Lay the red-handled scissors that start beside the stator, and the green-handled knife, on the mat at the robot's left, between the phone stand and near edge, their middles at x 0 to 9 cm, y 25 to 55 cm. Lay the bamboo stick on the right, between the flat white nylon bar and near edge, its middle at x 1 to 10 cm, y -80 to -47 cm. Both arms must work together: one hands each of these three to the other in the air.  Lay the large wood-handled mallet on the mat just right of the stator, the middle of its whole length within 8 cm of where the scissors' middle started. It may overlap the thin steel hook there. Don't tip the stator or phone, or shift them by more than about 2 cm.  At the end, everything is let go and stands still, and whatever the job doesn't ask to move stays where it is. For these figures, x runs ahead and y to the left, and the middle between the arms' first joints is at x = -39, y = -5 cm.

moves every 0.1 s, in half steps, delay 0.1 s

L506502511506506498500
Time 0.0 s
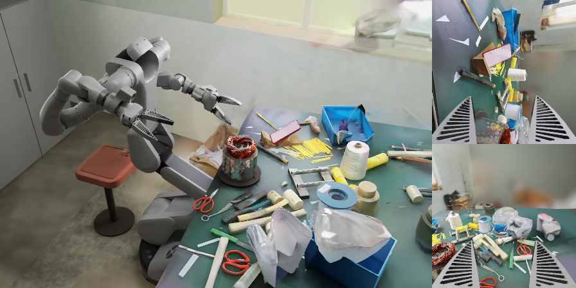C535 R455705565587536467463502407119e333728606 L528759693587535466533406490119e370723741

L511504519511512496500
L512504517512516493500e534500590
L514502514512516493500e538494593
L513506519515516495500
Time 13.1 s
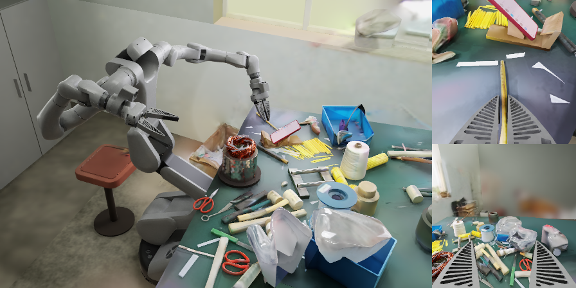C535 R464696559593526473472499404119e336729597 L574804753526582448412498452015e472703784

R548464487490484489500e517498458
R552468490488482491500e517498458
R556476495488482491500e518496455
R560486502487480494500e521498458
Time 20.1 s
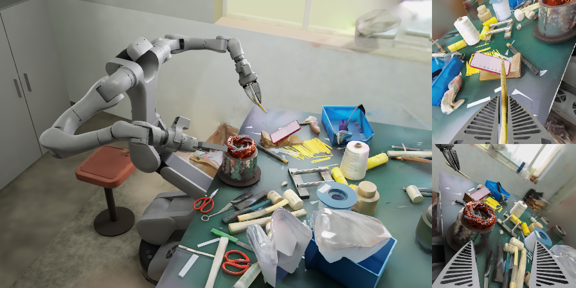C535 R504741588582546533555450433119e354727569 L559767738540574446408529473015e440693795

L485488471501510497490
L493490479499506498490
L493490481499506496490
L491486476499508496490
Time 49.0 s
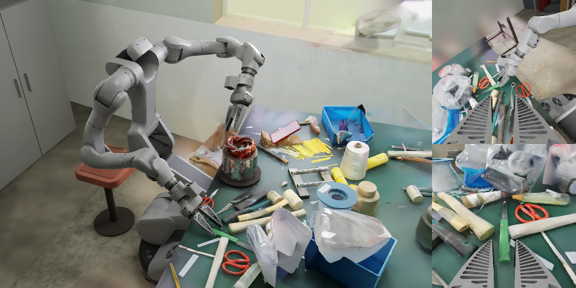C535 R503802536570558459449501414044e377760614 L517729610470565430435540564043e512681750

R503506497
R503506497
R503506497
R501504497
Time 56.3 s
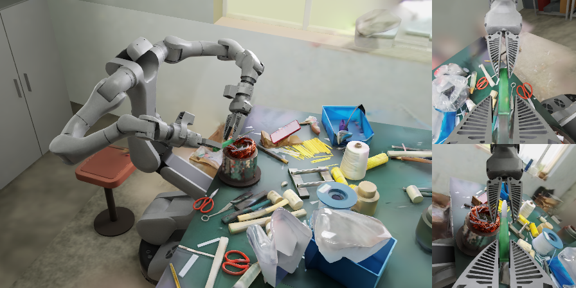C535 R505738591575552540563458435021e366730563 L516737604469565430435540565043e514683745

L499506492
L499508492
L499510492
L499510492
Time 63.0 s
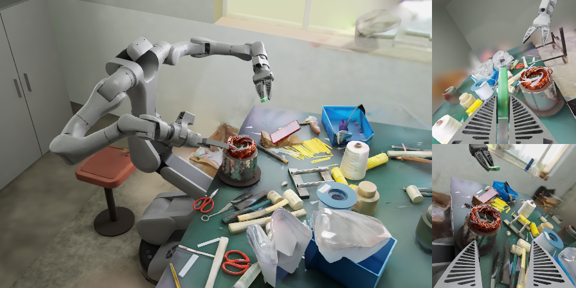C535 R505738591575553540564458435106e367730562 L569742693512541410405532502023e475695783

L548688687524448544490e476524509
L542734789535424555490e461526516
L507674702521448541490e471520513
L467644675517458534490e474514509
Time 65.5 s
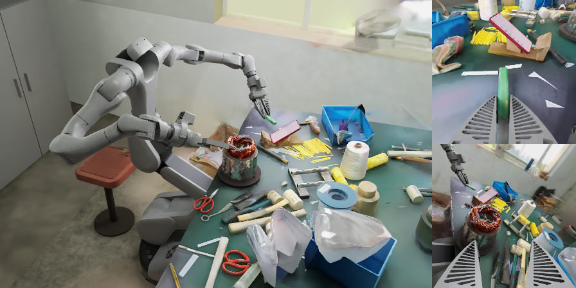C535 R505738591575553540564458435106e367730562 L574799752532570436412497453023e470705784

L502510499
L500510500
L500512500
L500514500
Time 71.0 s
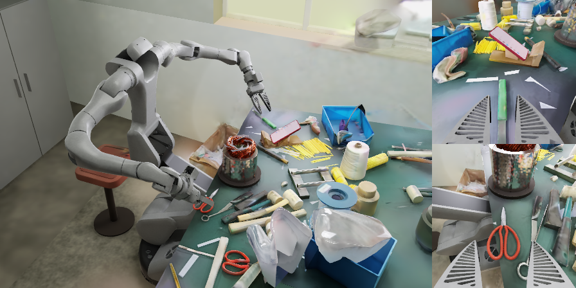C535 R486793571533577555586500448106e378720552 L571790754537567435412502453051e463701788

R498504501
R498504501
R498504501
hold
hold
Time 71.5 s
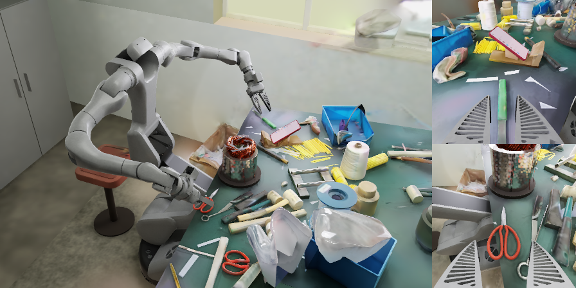C535 R486793571533577555586500448106e378720552 L571790754537567435412502453051e463701788

hold
R502508506
R506514511
R510514511
R510512511
R510510509
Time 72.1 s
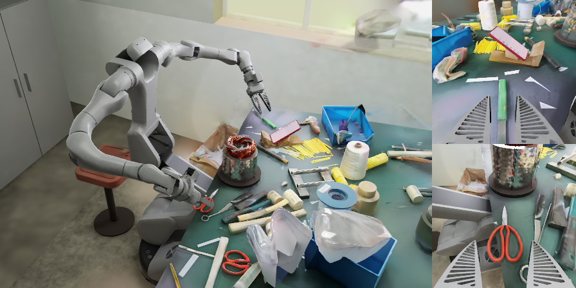C535 R486797573532577555586500449106e379721552 L571790754537567435412502453051e463701788

R509508507
R509508507
R506508506
R506506506
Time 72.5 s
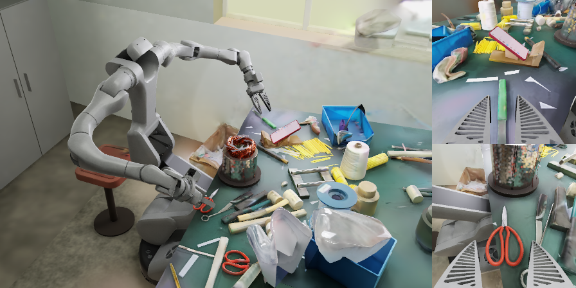C535 R487799575533577555586500449106e380722552 L571790754537567435412502453051e463701788

R506508506
R506506504
R506504504
R503506503e500514506
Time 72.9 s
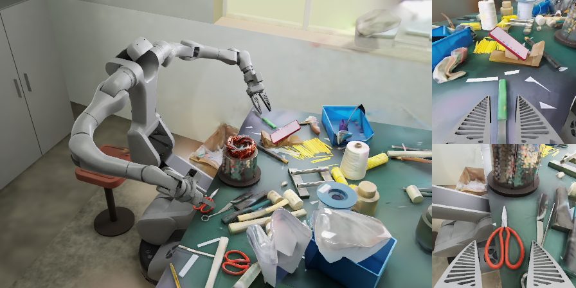C535 R488800576533577555586500449106e380723552 L571790754537567435412502453051e463701788

R503508503e500514506
R504506505
R503508503
R503508501
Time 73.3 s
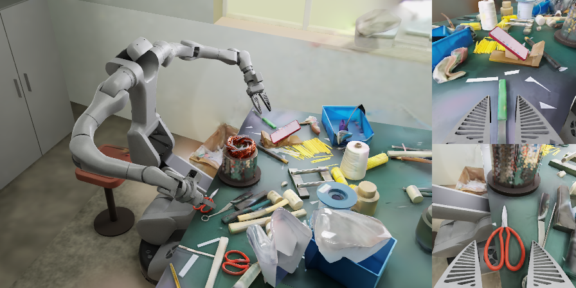C535 R488802577532577555586500449106e380725553 L571790754537567435412502453051e463701788

R504508499
R504508501
R504506501
R504504501
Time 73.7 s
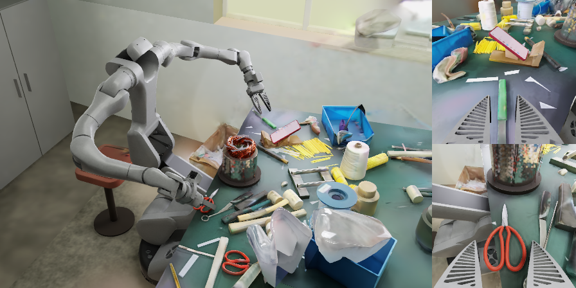C535 R488803577532577555586500449106e381725553 L571790754537567435412502453051e463701788

hold
hold
R502500499500500500460
R502500499500500500460
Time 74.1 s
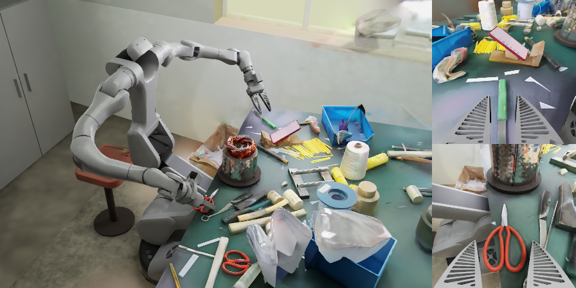C535 R489804577532577555586500449086e381726553 L571790754537567435412502453051e463701788

R502500499500500500460
R500500500500500500460
R500500500500500500460
R500500500500500500460
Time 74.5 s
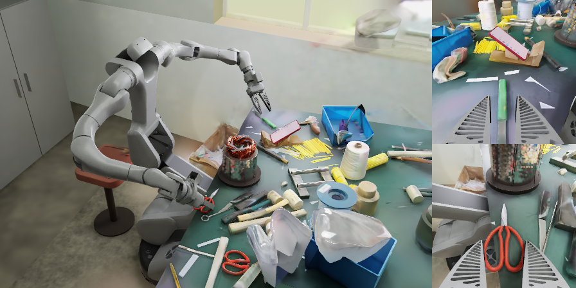C535 R489804577533577555586500449083e381725553 L571790754537567435412502453051e463701788

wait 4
R497488497
R495476493
R494472496
R492474496
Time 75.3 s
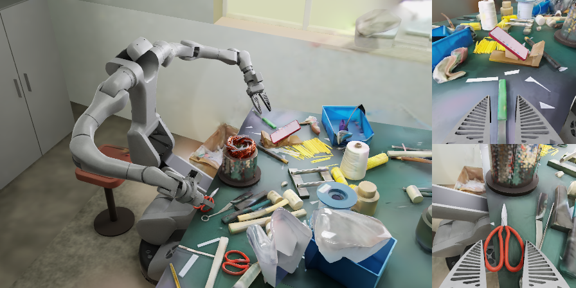C535 R489800575533577555586499449083e380724553 L571790754537567435412502453051e463701788

R492474495
R490474495
R490474495
R490476497
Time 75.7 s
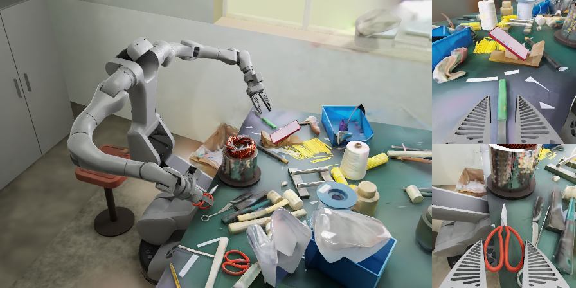C535 R488794573533577554586499449083e379722552 L571790754537567435412502453051e463701788

R493486498
R494496502
R497498503
hold
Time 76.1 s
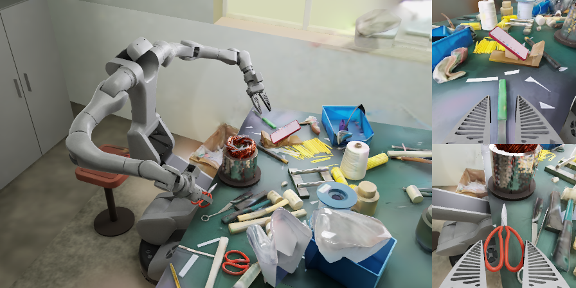C535 R487793573533577555586500449083e379721552 L571790754537567435412502453051e463701788

hold
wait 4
R504494501499500498490e496500501
R511476500497500492490e492498503
R520454501497498486490e488494502
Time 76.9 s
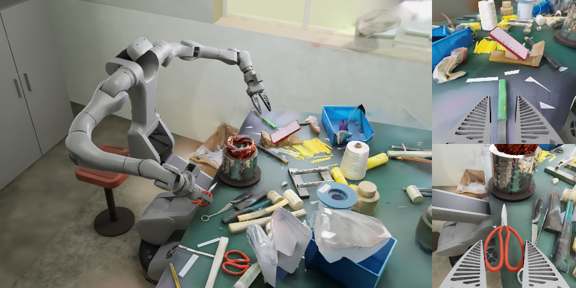C535 R488789573535577554586497449083e378720552 L571790754537567435412502453051e463701788

R522442507496496482490e484492502
R526422508492496477490e478488504
R525414510489496476490e474484505
R517412511489494476490e472482504
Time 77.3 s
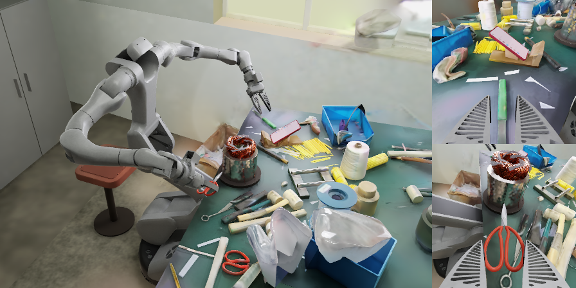C535 R495772573546573550585480451083e375717552 L571790754537567435412502453051e463701788

R513410512487494477490e472480504
R507416512486494478490e472478504
R501426515487494481490e474478503
R498440513488494485490e478480504
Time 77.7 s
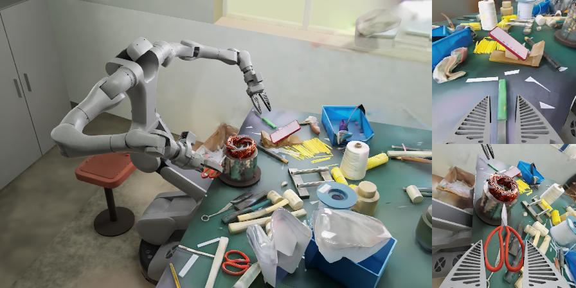C535 R498752574556570544582461458083e370713552 L571790754537567435412502453051e463701788

R498456511491494488490e484484502
R498476507495496493490e490490502
R499492504e496496501
hold
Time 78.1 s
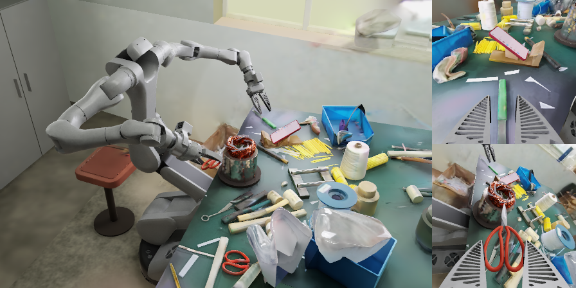C535 R497746576559569543581455462083e368711552 L571790754537567435412502453051e463701788

hold
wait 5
L506492475497502497500e502506499
L517470407488512491500e507518495
L527432322478522485500e515534488
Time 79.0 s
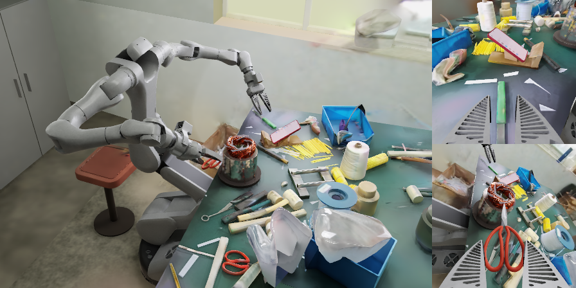C535 R498745576559568543580455462083e368711552 L572789746535564432410503456051e464703787

L533382254470532477500e526542482
L516340218468540471500e535546474
L510384326480524480500e524526483
L492376335481526477500e529524481
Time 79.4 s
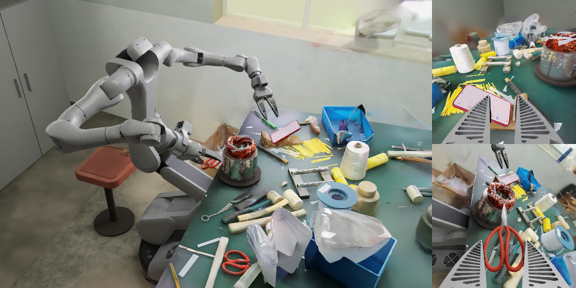C535 R498745576559568543580455462083e368711552 L575766700526546415404511476051e469710784

L464352294478534474500e539528473
L455336304477534472500e540524471
L465386379487522481500e529514479
L487446452495508491500e512506491
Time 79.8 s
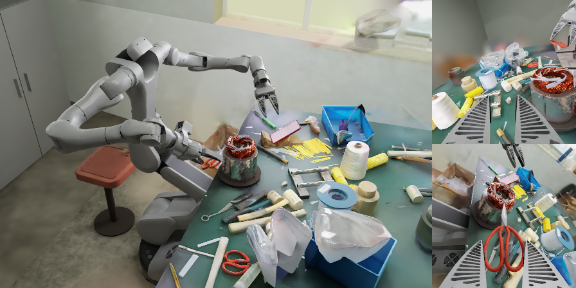C535 R498745576559568543580455462083e368711552 L567741666513531406403523494051e474714780

L498486490
hold
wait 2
L500496487e505502496
L491490457499502503500e516504490
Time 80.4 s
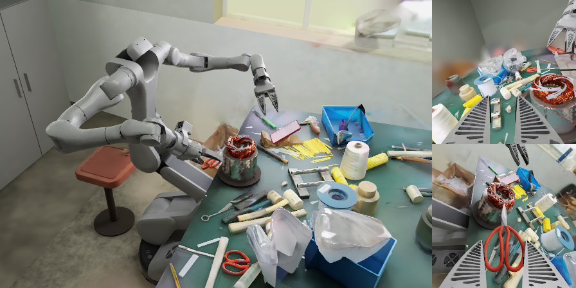C535 R498745576559568543580455462083e368711552 L566739664513531406403524494051e477715778

L478480414497508503500e530506478
L463464379497512503500e546506469
L445448352498514501500e556502461
L422442337502516499500e566494453
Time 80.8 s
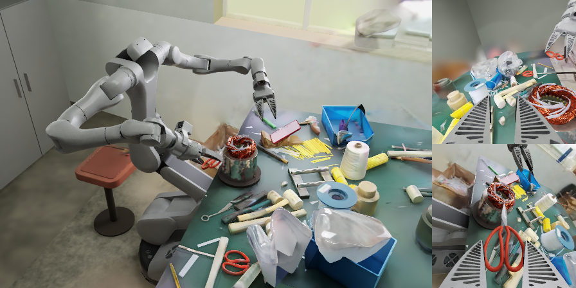C535 R498745576559568543580455462083e368711552 L558737641506531405402520501051e484715772

L398442335507518495500e571486445
L380448343513520489500e576474439
L366462363517520483500e577462436
L363474390520520478500e573450436
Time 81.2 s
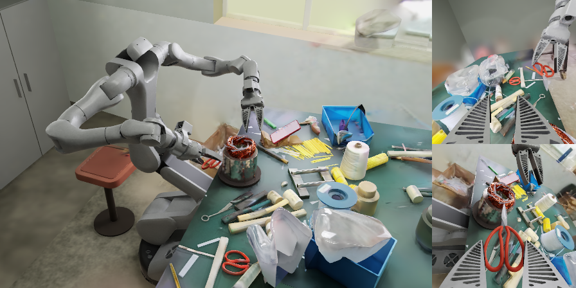C535 R498745576559568543580455462083e368711552 L534732609495541409404524516051e498711761

L370490423523518475500e565442438
L387502451523516470500e556438442
L408510476521514469500e546438450
L433514492518510472500e533444461
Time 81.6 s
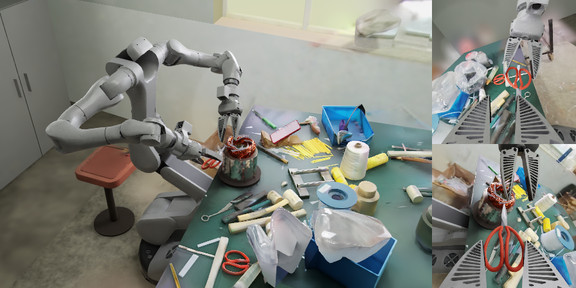C535 R498745576559568543580455462083e368711552 L510736598494557418412536532051e509702750

L456512503513508478500e523456470
L476504504508506487500e513472483
L492500501504502494500e505486492
hold
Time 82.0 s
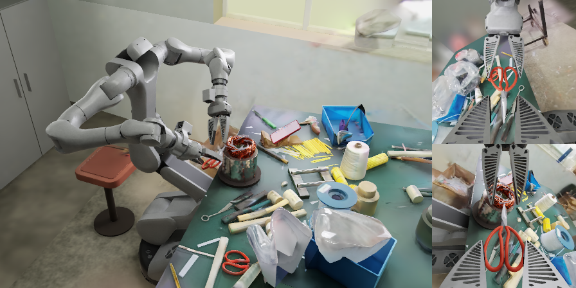C535 R498745576559568543580455462083e368711552 L504738599498563423418543537051e513695745

hold
hold
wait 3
L500508494500500500494
L502514489500500500494
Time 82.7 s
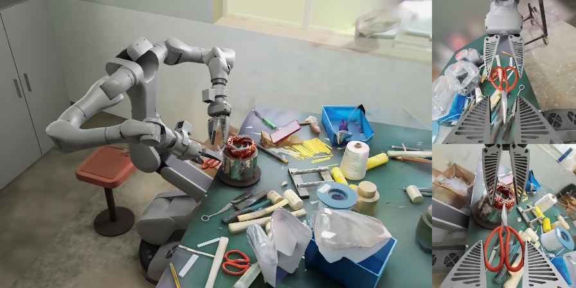C535 R498745576559568543580455462082e368711552 L504739598497564423418543538049e513695744

L505512485
L505510483
L505510483
L503508486
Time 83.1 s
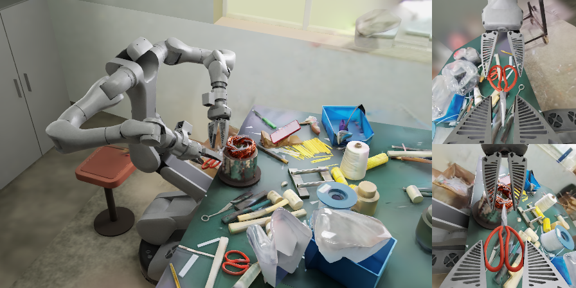C535 R498745576559568543580455462082e368711552 L504741596498564423418543538045e514696742

L504508488
L504508488
L504506488e502492495
L502506489e503490497
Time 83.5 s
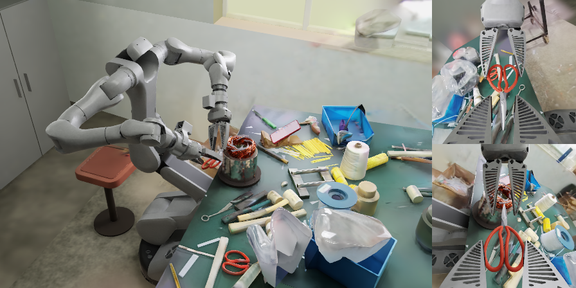C535 R498745576559568543580455462082e368711552 L504744594498564423418542538045e515696741

L504498494
L504500494
L504504494
L504504492
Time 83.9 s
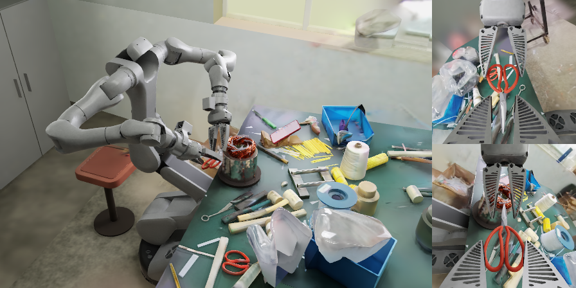C535 R498745576559568543580455462082e368711552 L504745593497564423418542538045e515696740

L505504490
L505504490
L505504490
L505506490
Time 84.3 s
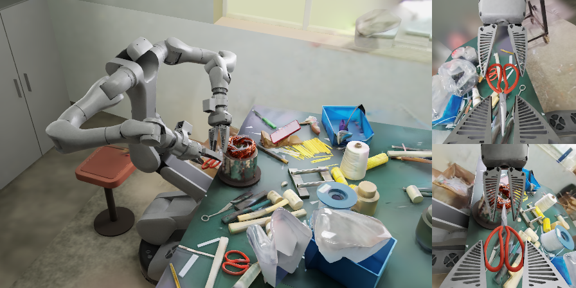C535 R498745576559568543580455462082e368711552 L505746592498564423418543538045e515696739

L505506492
L504504492
L502502495
L503500497
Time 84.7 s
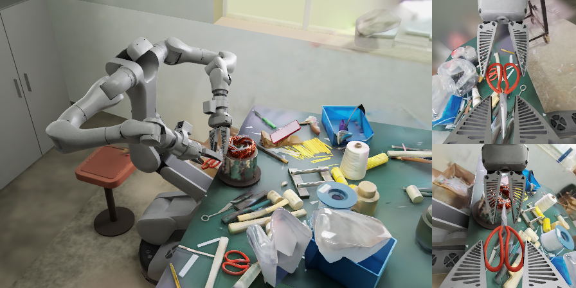C535 R498745576559568543580455462082e368711552 L505747591498564423418543538045e515697738

L503500497497500499460
L503500497499500498460
L502500499500500500476
L502500499500500500487
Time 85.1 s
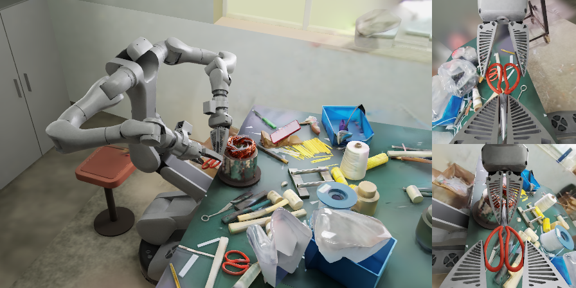C535 R498745576559568543580454462082e368711552 L505747590498564423418543538014e515697738

L502500499500500500487
L502498499500500500487
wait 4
R500500500500500500530
R500500500500500500530
R500500500500500500526
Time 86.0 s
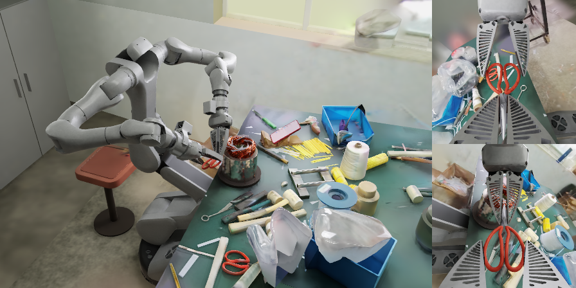C535 R498745576559568543580454462106e368711552 L505747590498564423418543538014e515697738

R500500500500500500505
hold
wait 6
L503494509
L507490519
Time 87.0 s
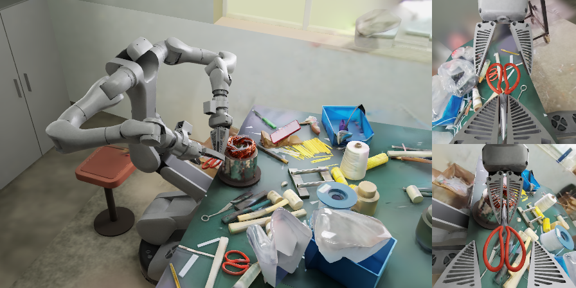C535 R498745576559568543580454462110e368711552 L506747591498564423418543538014e515696739

L504488524
L502488523
L501490521
L502492518
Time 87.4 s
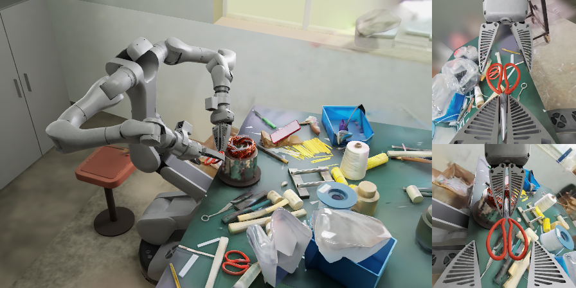C535 R498745576559568543580454462110e368711552 L508744595498564423418543537014e514695743

L499494515
L498494513
L498492513
L498494513
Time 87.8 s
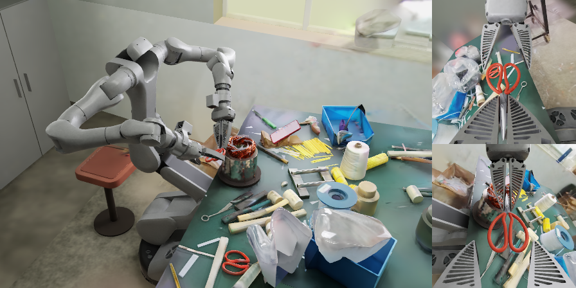C535 R498745576559568543580454462110e368711552 L509743598498564423418543537014e513693746

L498494511
L497494510
L497496510
L497496510
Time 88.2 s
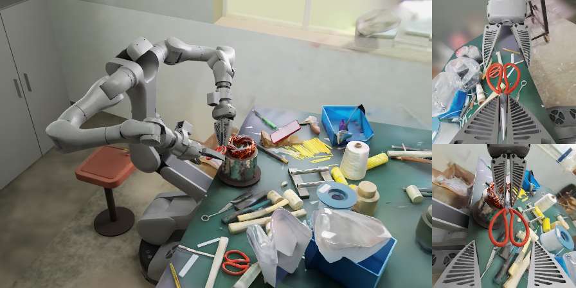C535 R498745576559568543580454462110e368711552 L510742600499564423418543537014e512692748

L497496510
L497496510
L497496510
L497496510
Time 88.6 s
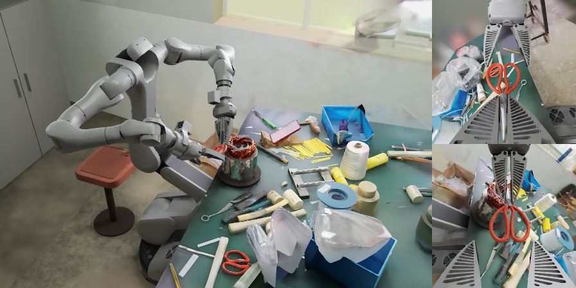C535 R498745576559568543580454462110e368711552 L510741602499564423418543537014e511692750

L497496510
L496496508
L495496508
L495496508
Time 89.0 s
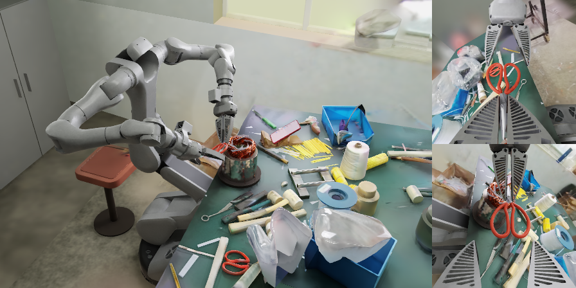C535 R498745576559568543580454462110e368711552 L511740603499564423418543537014e511691752

L495498504
L494500502
L494500500
L494500500
L494500500
L496500501
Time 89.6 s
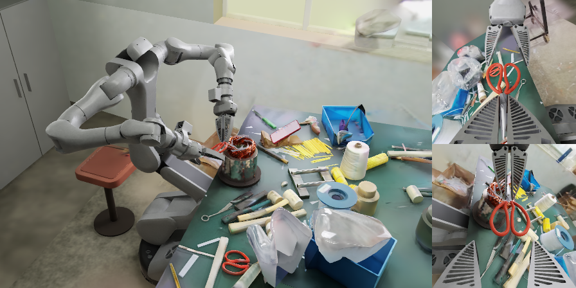C535 R498745576559568543580454462110e368711552 L511739604498564423418543538014e510691752

hold
hold
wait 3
L500498500e499504503
L501494497497498503490e497512503
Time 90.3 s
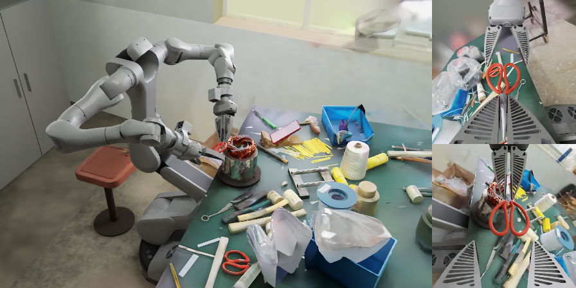C535 R498745576559568543580454462110e368711552 L510739604498563423418543538014e510692753

L502494495493498509490e492524507
L505492496490498514490e487536511
L513490500490496519490e484546514
L520490503488494521490e478554516
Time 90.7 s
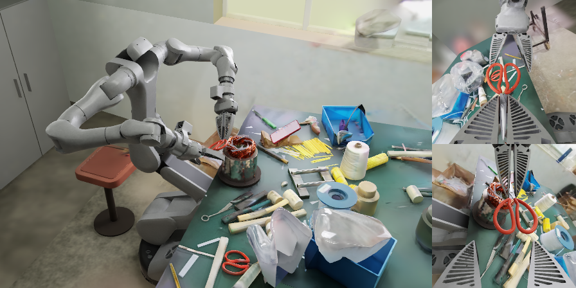C535 R498745576559568543580454462110e368711552 L512735603495558418414539534014e507697755

L526490508485492524490e471560521
L534492518484490525490e463564526
L542498529482488528490e454566531
L552506543483486529490e445568535
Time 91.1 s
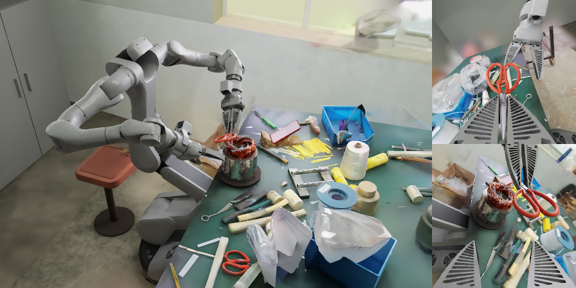C535 R498745576559568543580454462110e368711552 L520729606492545411407530523014e500708761

L560516561483484529490e435564538
L566526576484484527490e428560541
L568538595486482526490e420552544
L572546610487478524490e414542546
